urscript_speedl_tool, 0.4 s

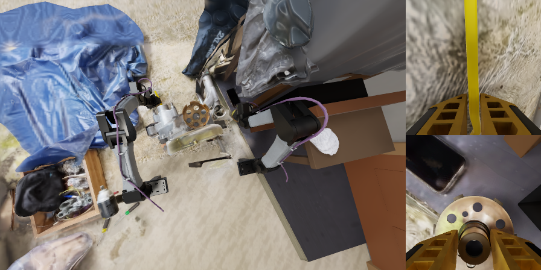R 330 776 229, 22 87 45, 88 3 -48, 31. L -245 823 320, 45 84 30, 78 -54 33, 9. Camera 855, 9 99 10, 100 -9 0

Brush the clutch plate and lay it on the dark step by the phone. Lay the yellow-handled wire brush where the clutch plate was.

speedl(in_tool([-0.001, 0.001, -0.001, 0.01, 0.00, -0.01]), a=5) # right
rq_move(255) # right
speedl(in_tool([0.001, 0.001, 0.000, 0.00, 0.00, 0.00]), a=5) # left
rq_move(255) # left
